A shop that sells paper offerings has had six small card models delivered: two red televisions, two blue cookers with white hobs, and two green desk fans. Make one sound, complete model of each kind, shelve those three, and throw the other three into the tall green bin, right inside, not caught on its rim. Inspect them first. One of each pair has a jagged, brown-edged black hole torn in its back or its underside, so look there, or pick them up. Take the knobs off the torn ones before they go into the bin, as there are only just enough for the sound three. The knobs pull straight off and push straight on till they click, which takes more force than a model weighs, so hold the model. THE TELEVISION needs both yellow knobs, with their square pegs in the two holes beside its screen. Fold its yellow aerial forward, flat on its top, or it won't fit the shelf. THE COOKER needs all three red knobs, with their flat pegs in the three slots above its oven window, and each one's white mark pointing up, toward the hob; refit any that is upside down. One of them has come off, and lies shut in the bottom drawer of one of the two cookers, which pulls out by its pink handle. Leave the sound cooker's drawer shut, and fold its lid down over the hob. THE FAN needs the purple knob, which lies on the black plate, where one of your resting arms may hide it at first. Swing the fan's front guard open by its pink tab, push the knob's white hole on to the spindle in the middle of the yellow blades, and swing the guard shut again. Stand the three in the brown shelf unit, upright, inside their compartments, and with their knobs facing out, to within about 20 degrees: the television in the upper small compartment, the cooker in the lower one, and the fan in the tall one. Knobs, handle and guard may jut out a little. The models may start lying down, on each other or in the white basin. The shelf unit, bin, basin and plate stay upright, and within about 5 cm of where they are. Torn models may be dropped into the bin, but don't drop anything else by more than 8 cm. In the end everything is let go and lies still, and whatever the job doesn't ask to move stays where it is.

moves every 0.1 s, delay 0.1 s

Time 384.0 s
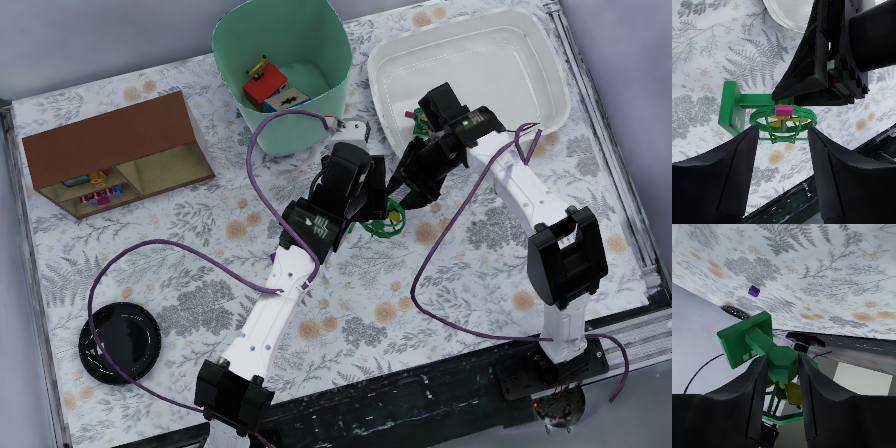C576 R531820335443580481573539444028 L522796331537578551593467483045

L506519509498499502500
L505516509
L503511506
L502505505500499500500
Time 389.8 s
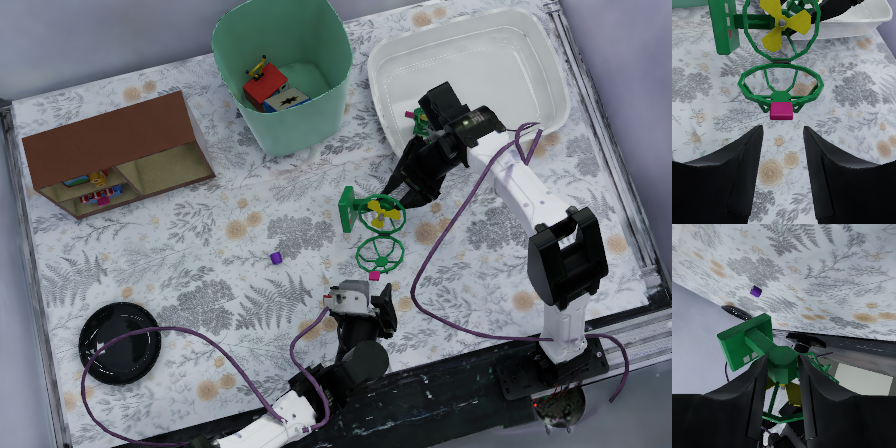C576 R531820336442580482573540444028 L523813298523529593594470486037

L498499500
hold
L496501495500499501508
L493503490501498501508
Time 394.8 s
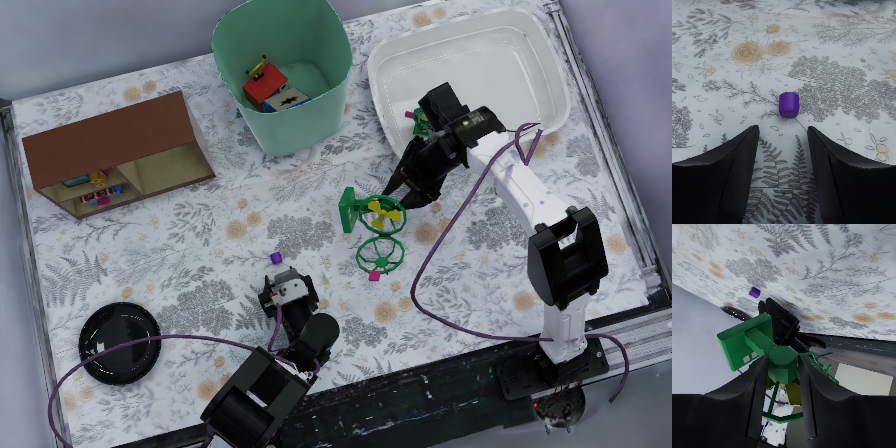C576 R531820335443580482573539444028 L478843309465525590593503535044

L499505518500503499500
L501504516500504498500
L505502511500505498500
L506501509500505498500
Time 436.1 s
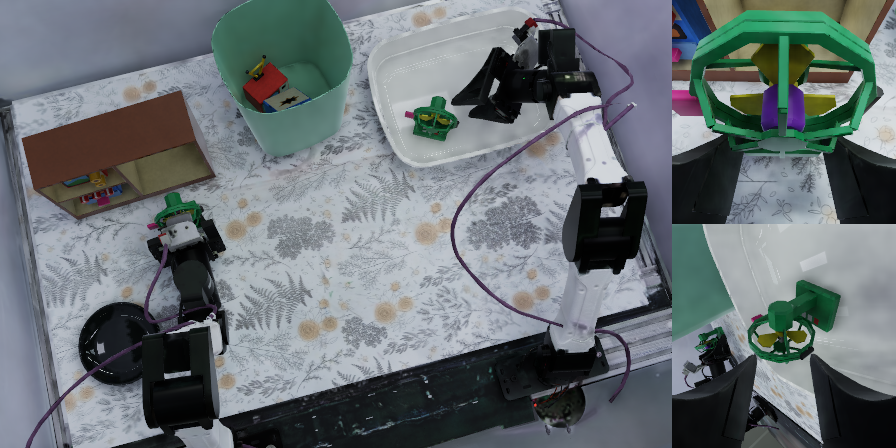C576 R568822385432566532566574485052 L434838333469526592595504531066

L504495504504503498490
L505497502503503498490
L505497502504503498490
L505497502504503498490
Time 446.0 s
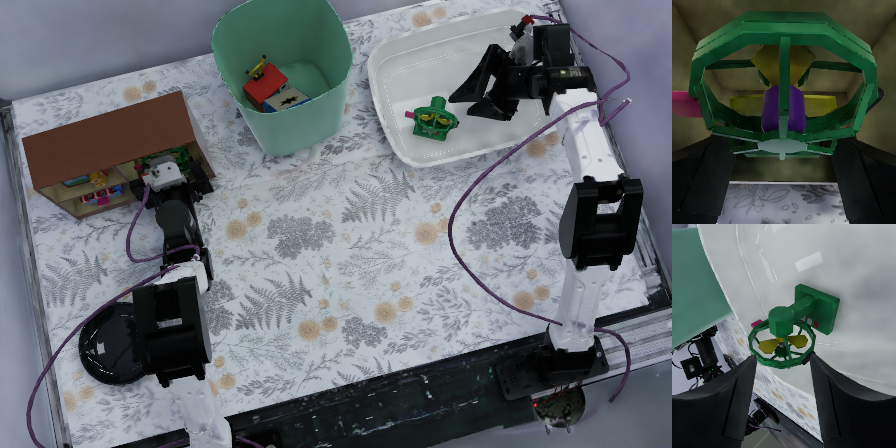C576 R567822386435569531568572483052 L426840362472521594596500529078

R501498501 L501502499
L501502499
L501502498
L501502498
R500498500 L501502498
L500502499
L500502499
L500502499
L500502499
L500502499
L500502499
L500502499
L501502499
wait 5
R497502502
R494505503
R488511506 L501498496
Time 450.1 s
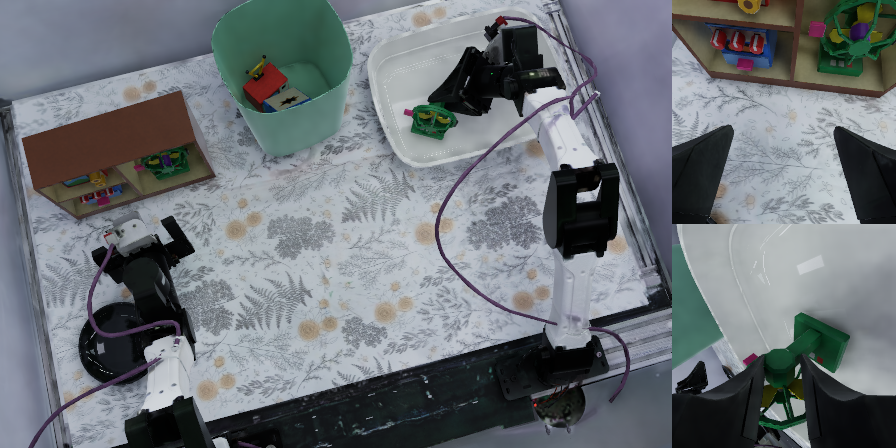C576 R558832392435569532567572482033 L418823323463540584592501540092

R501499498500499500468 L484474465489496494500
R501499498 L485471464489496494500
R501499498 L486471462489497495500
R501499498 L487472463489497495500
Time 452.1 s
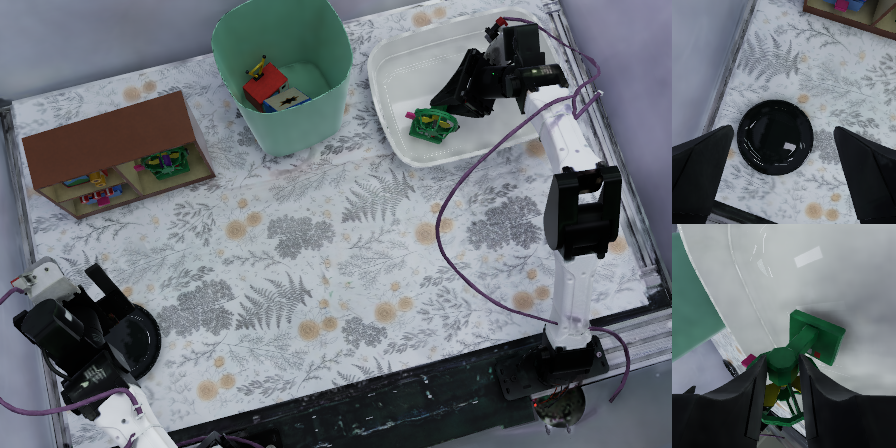C576 R558829389435570529568571481029 L402800289459568561584502554092

R500465502504501501490
R500469501504501501490 L500504500
R499472501504501501490 L500503500
R499474502504501501490 L499503500
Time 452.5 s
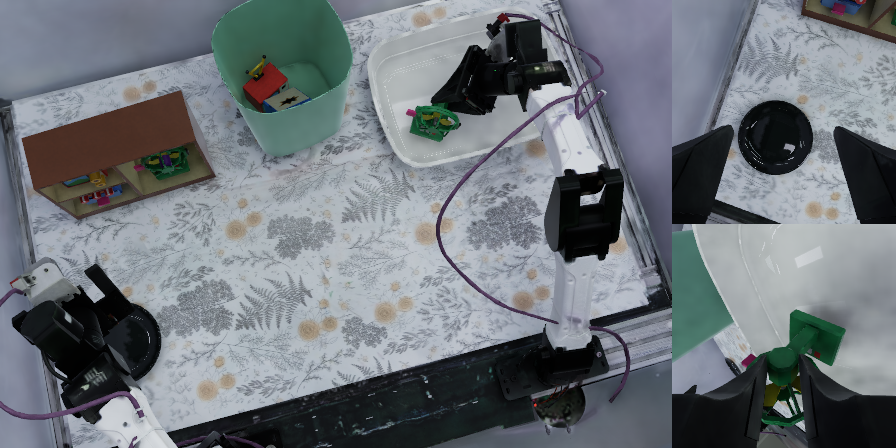C576 R558826389435570529568571481029 L402799289459568561584502554092

R499475503504501501490 L499503500
R500476503504501501490 L499503500
R499476503504501501490 L499503500
R499478503504501501490 L500503501
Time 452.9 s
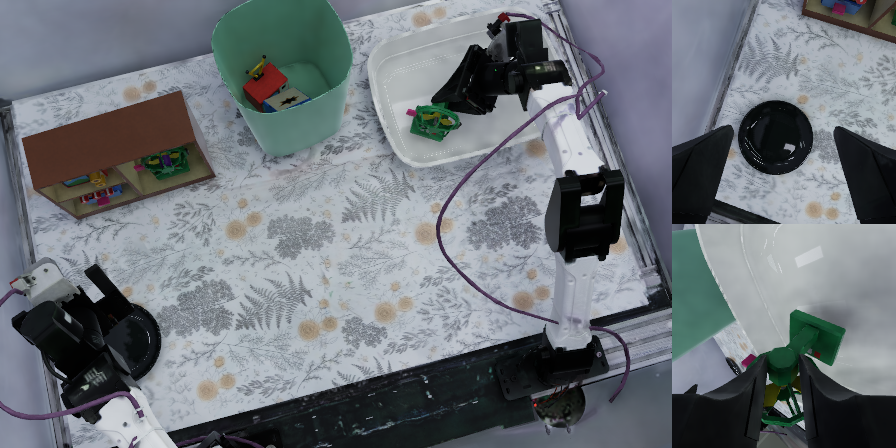C576 R558824389435570529568571482029 L402799289459568561584502554092

R499483502503501501490 L500502501
R500492502 L500502501
L500502501
R500507500 L500502500
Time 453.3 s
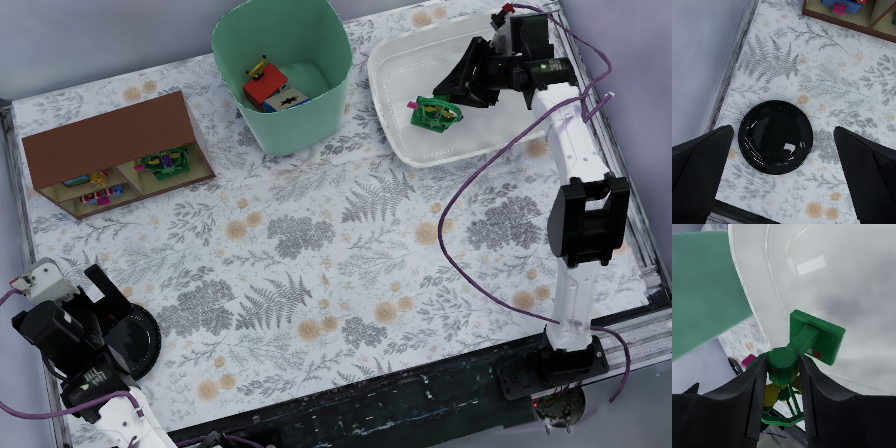C576 R558818390434568533568572485029 L402799289459568561584502554092

R500508499
R500508500
R500508500
R500508500
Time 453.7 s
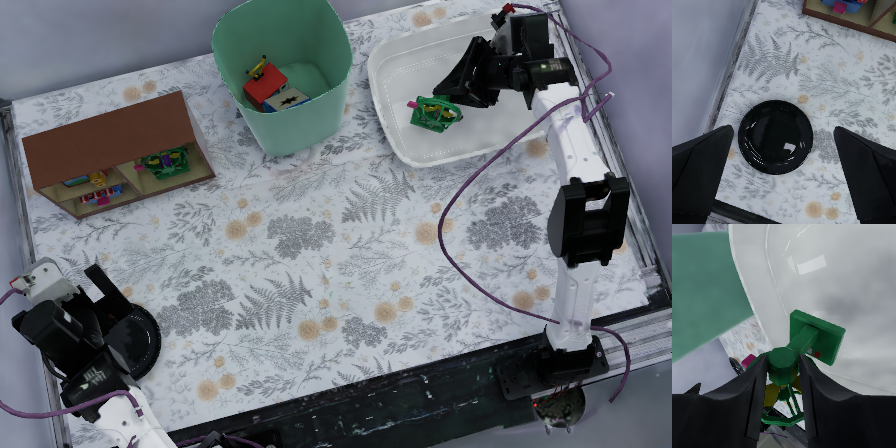C576 R558817390434568533567572484029 L402799289459568561584502554092

R500508500
R500508500
R500508500
R500507500
R500507500
R500507500
R500506500
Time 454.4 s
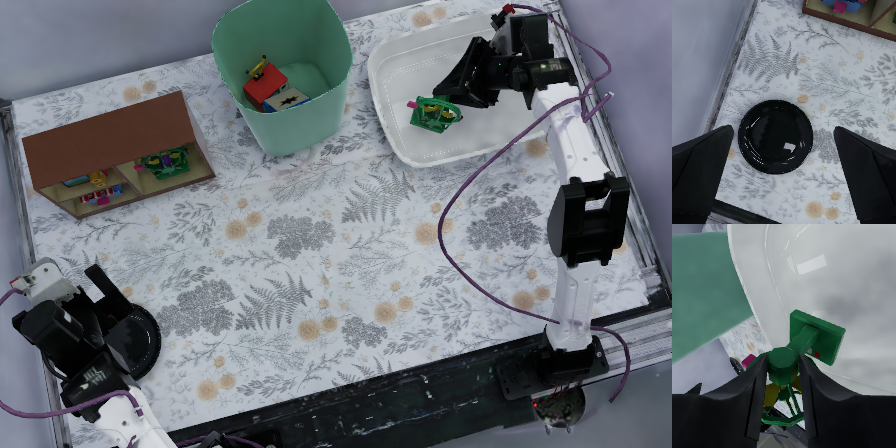C576 R558818390434568532567572484029 L402799289459568561584502554092

R500504500
hold
hold
hold
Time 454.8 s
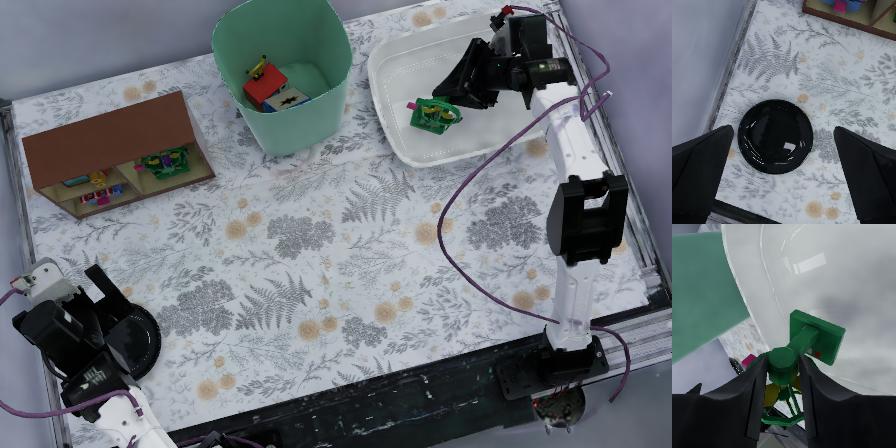C576 R558819390435569532567572483029 L402799289459568561584502554092

R501493502504500500490
R501486503507500500490
R500479505511500500490
R499470506515500499490
R497458508519500499490
R496446509522500500490
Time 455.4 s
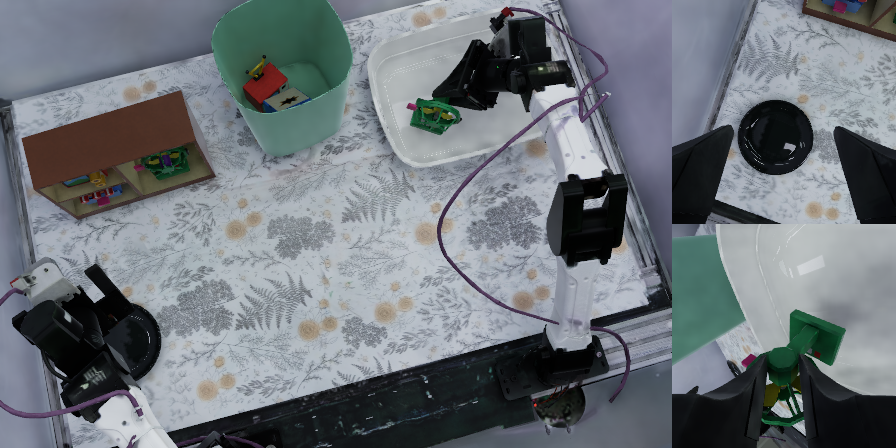C576 R558821390436568534568572485029 L402799289459568561584502554092

R493438511525499500490
R491437510526499500490
R489439509527499499490
R488441507527499499490
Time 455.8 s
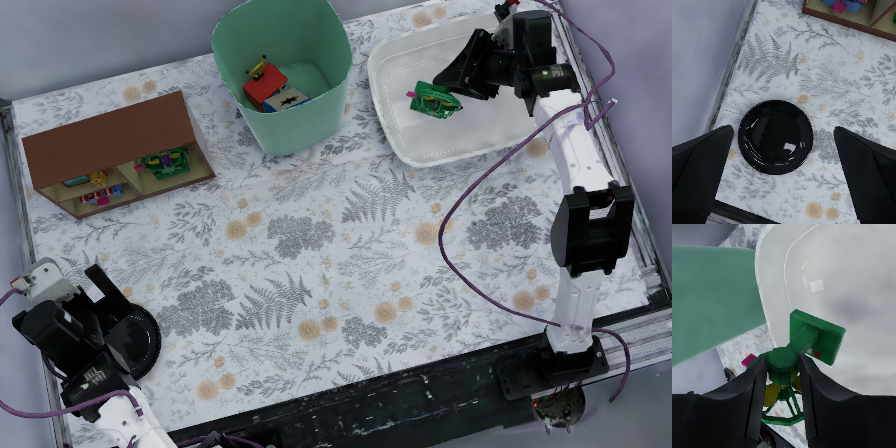C576 R557810393436563544568573496029 L402799289459568561584502554092

R488437509529500499490
R487432510531500498490
R488429511533500498490
R488426512534500497490
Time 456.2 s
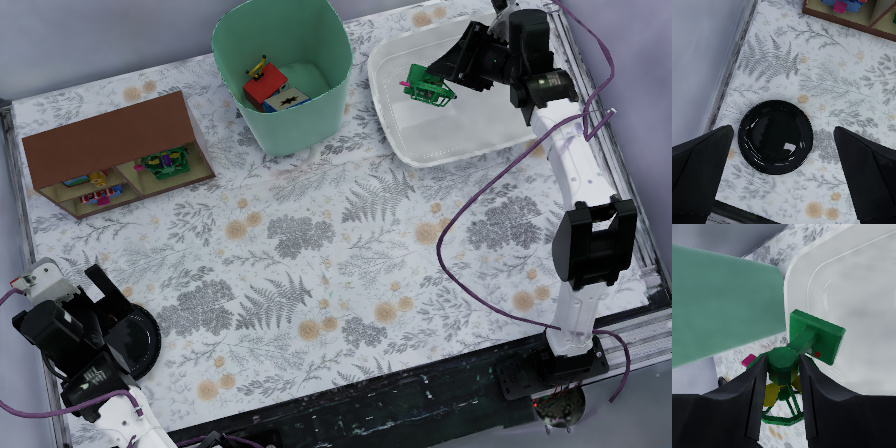C576 R553799395437555555569572509029 L402799289459568561584502554092

R489428511534500497490
R490429511534501497490
R489428510534501497490
R488426509534501497490
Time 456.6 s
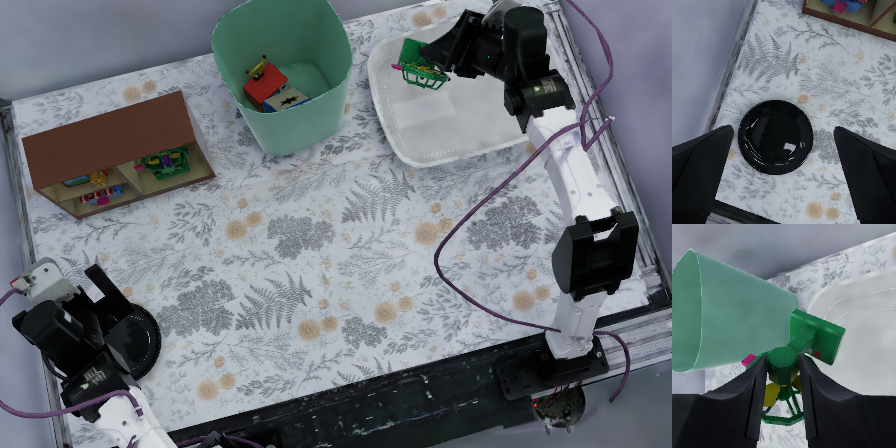C576 R548785399438542567571565526029 L402799289459568561584502554092

R483425506534501496490
R478422505535501496490
R484430503530501498490
R481423501531501499490
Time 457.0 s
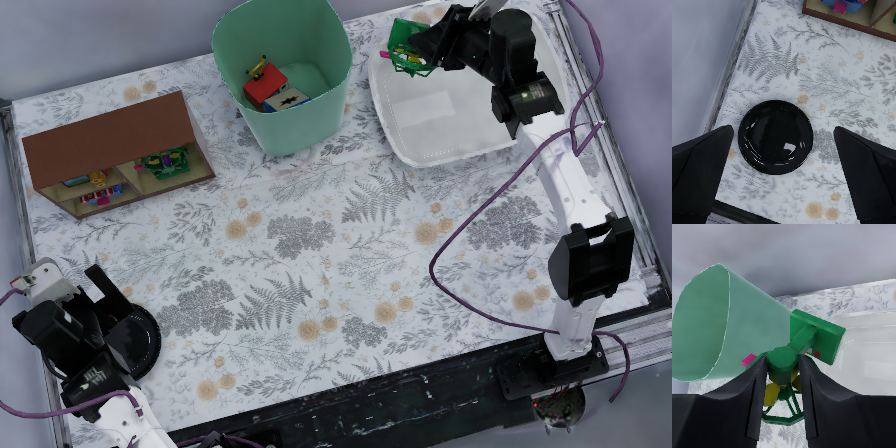C576 R541777400439532572574555538029 L402799289459568561584502554092

R479418500531502500490
R485423500528502500490
R480420498528502501490
R475424495527501500490
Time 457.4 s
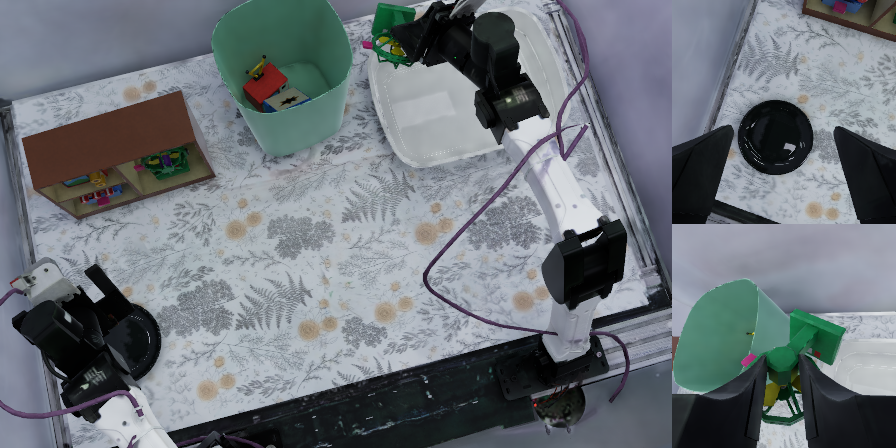C576 R535769400438524575575549546029 L402799289459568561584502554092

R470429493526501500490
R463432492525500500490
R474447495520501501490
R474460498517501500490
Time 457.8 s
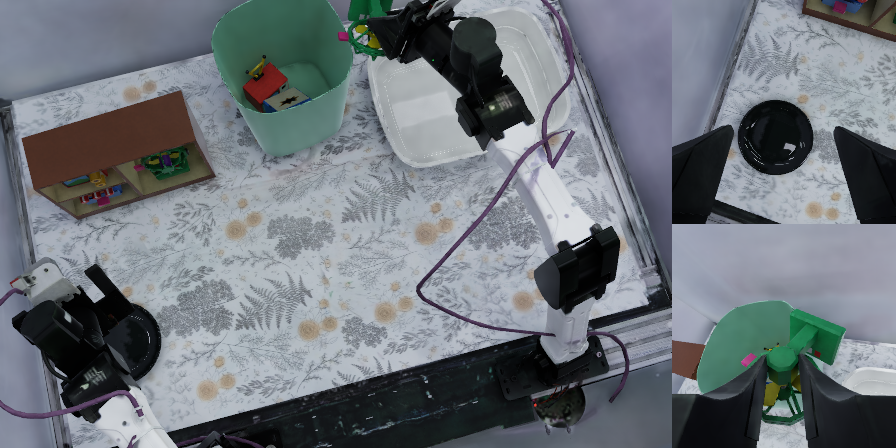C576 R522753396436511576573539556029 L402799289459568561584502554092

R473471499514502499490
R479475502512502499490
R473477498511501500490
R468479493510500500490
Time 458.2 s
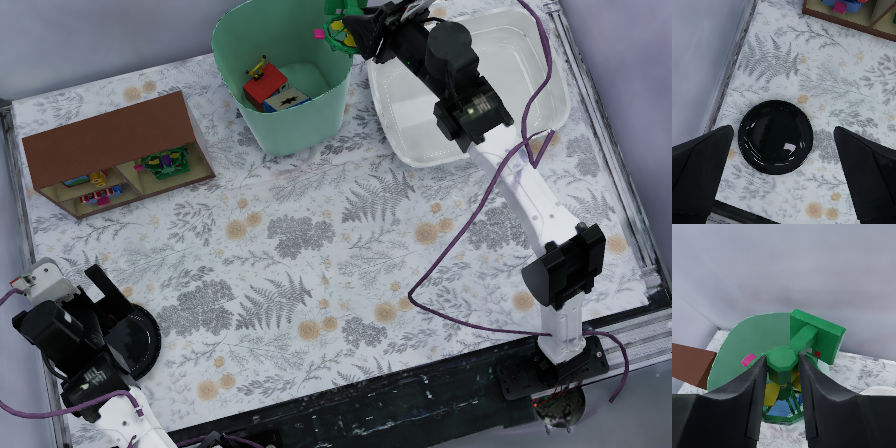C576 R514752396435508576573535559029 L402799289459568561584502554092

R466481493510501500490
R463486493509500499490
R467491494507501499490
R473492496507501499490
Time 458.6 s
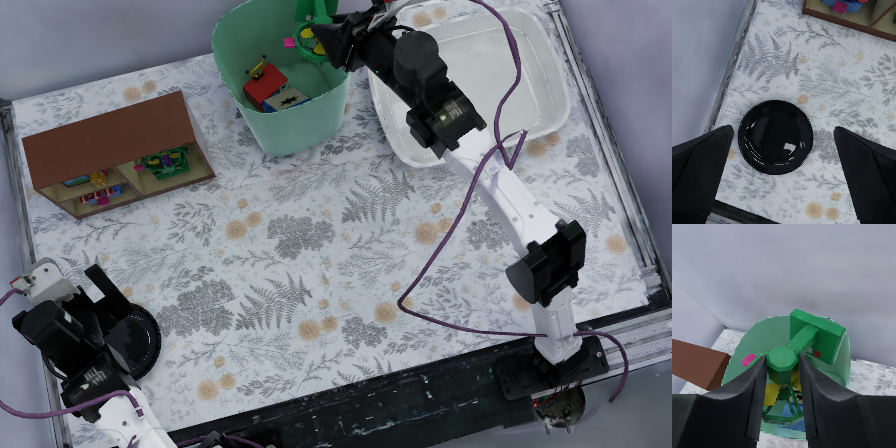C576 R502752393432507573571532563029 L402799289459568561584502554092

R485491499506503499490
R489489499506503500490
R491485500506503501490
R491483499506502501490
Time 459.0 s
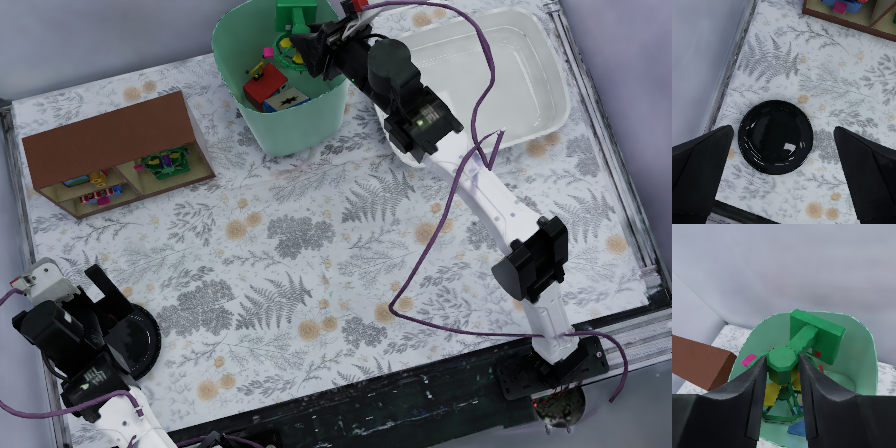C576 R494756391432508573571531563029 L402799289459568561584502554092

R492483499506502501490
R493485499506502501490
R494486499506502501490
R494485499506502501490
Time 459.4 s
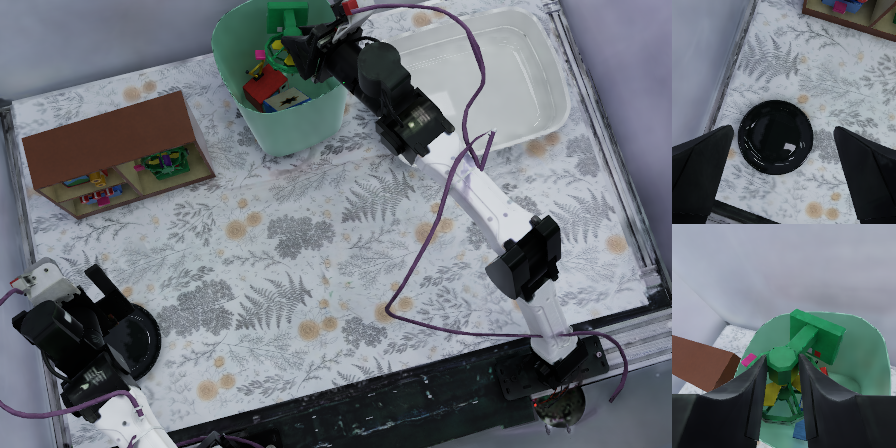C576 R491757391432508573571531563029 L402799289459568561584502554092

R494484499506502501490
R493483499506501501490
R496482499506501501490
R499482500506502501490
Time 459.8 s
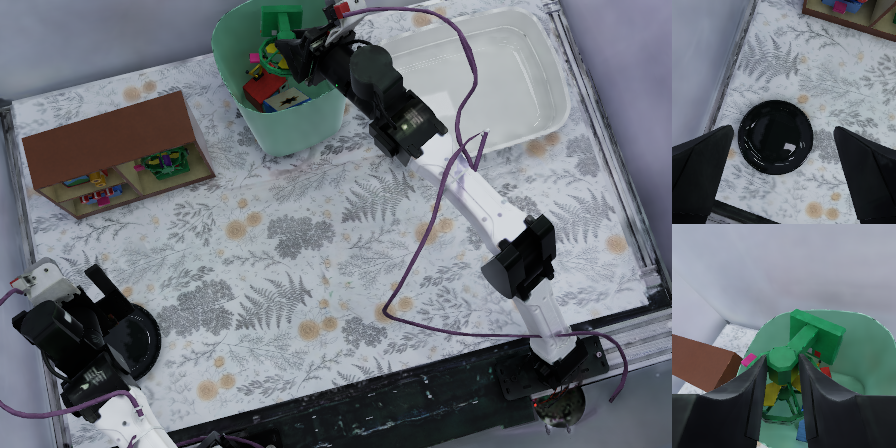C576 R488758390431508572571531564029 L402799289459568561584502554092

R501482501506502501490
R502482501506502501490
R501482501506502501490
R501482501506502501540
R501483501505502501540
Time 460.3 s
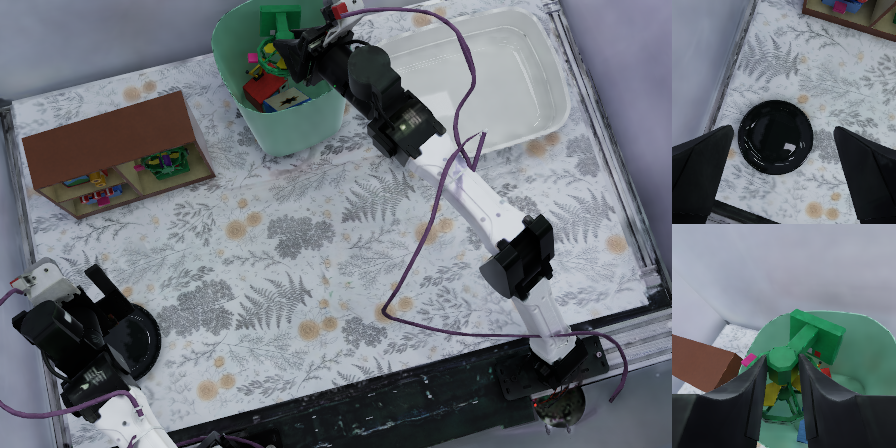C576 R488757390432508573571530564029 L402799289459568561584502554092

R501487500504501501540
R500495500502500501529
R500502501500500500524
R500503500499500500517
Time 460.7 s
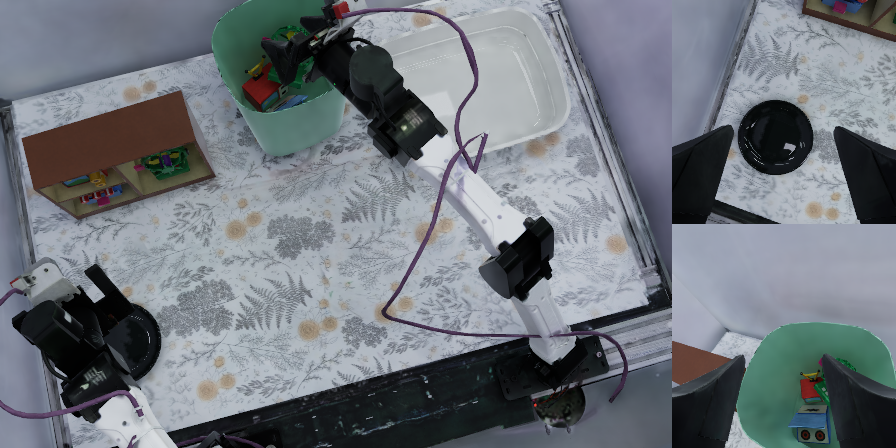C576 R488752390432503574572528564090 L402799289459568561584502554092

R500504500
R500504500
R500504500
R500504500
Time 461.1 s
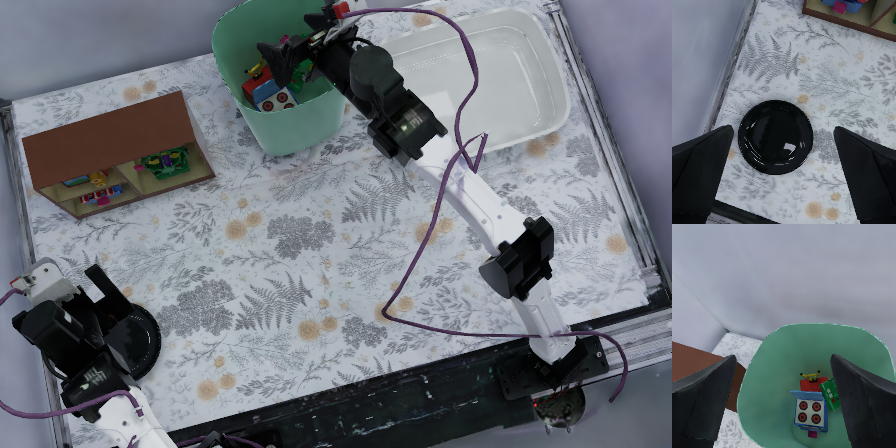C576 R488752390433504574572528564091 L402799289459568561584502554092

R500504500
R500504500
R500503500
R500503500
R500503500
R500503500
R500503500
R500503500
R500503500
R500503500
R500503500
R500503500
R500503500
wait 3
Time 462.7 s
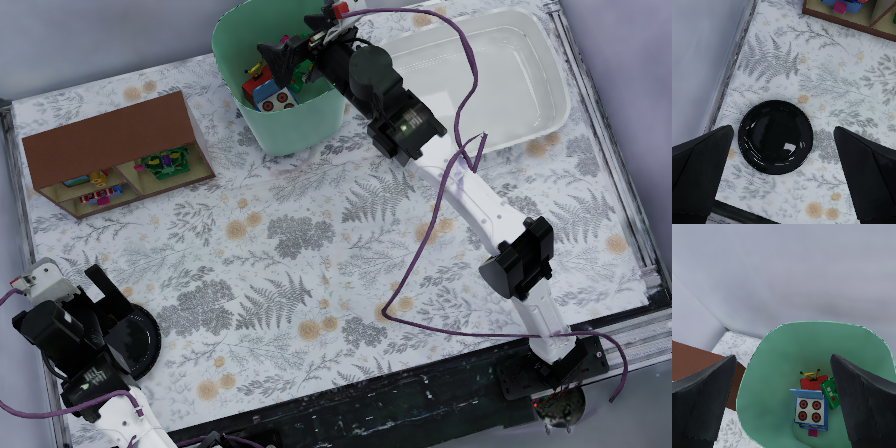C576 R488753390433504574572528564091 L402799289459568561584502554092

R513503493499500497500
R526506487497501494500
R533504483496501493500
R542479478500501496500
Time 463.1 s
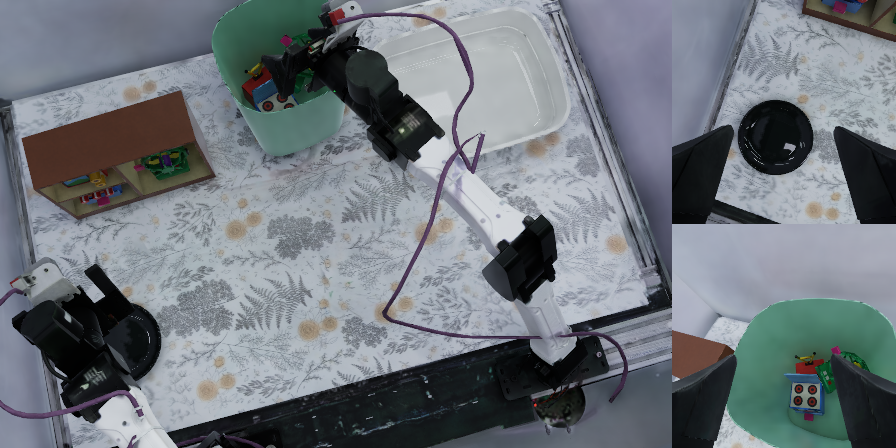C576 R490765389433516573574528561091 L402799289459568561584502554092

R549461477503501498500
R546460481505501499500
R546468481504501497500
R544481481502500495500
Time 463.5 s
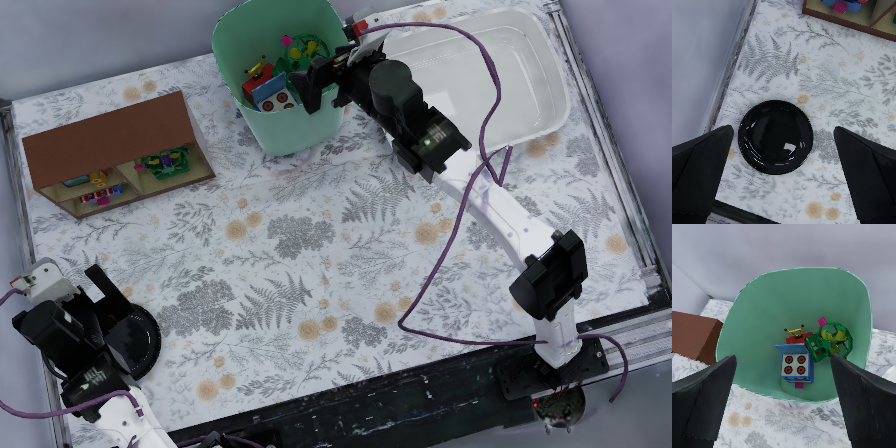C576 R502762382435521573576527559091 L402799289459568561584502554092

R535492484501500494500
R538493483501500494500
R540491482501500494500
R535489483502500495500
